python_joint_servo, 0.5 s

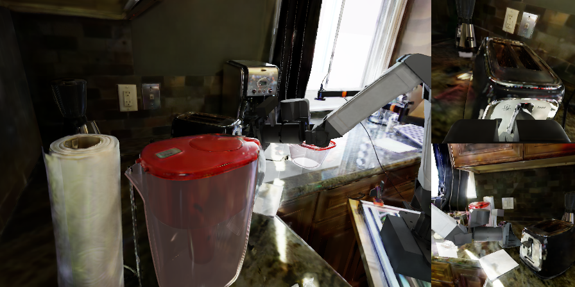R joints -7 102 52 38 8 -10, 500 -93 122, 95 -25 -21, -21 -96 21, 0. Camera 343 607 401, 31 -88 -37, -93 -35 4
arm.servo_j([-0.123, 1.788, 0.914, 0.665, 0.133, -0.183])
arm.gripper.move(0.000)

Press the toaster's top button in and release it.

arm.servo_j([-0.120, 1.809, 0.934, 0.653, 0.132, -0.176])
